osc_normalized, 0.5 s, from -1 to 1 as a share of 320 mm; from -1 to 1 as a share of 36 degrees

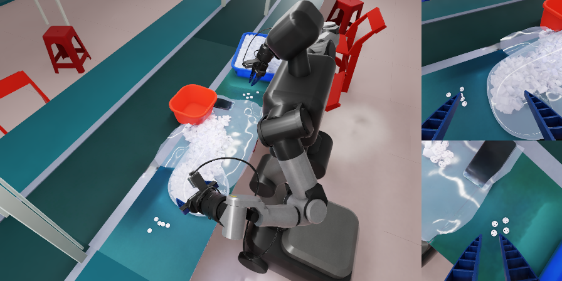R 282 -433 127, 25 23 -94, 68 -73 0, 28. L 244 414 204, 76 -30 -57, -36 -93 1, 102. Camera -39 816 1097, 28 -58 -77, -90 -43 0

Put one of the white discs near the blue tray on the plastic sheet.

[0.040, -0.013, -0.242, -0.215, 0.199, 0.174, 0.48, 0.000, 0.000, 0.000, 0.000, 0.000, 0.000, -1.00]
